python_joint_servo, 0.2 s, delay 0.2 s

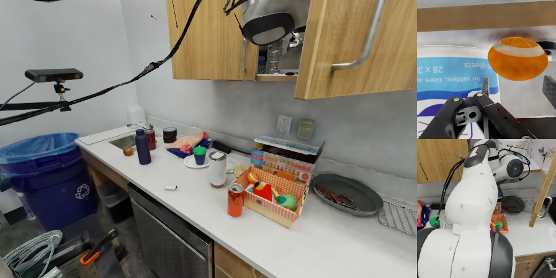R joints -11 22 0 -85 70 164 -75, 840 -168 561, 92 9 -38, -10 100 0, 64. Camera 166 -342 531, 65 66 -38, 71 -71 -2
arm.servo_j([-0.186, 0.379, -0.002, -1.487, 1.221, 2.855, -1.313])
arm.gripper.move(0.064)

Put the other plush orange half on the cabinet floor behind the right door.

arm.servo_j([-0.186, 0.374, -0.002, -1.489, 1.223, 2.855, -1.313])
